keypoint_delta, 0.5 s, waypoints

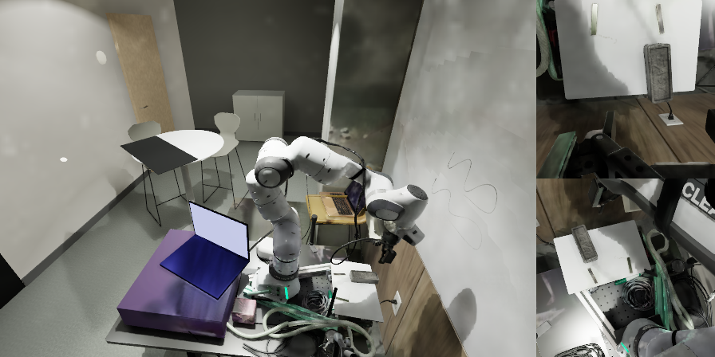R 449 785 733, -8 98 17, 16 -15 98, 82. Camera 1091, 0 51 86, 100 0 0

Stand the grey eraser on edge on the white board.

R553621559426469482414493476
